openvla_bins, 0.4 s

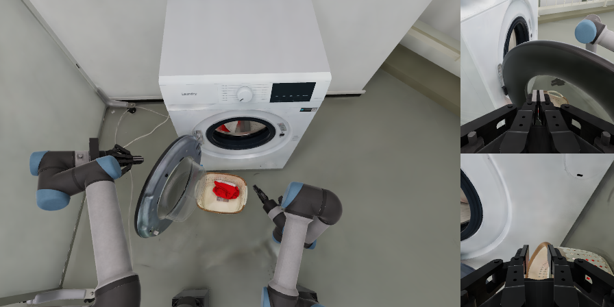R 146 200 1305, -53 -65 55, 25 50 83, 25. L -344 24 860, 83 -2 56, 28 87 -39, 1. Camera 1468, 0 -41 -91

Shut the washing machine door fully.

127 157 129 125 108 135 76 128 128 128 128 128 128 1
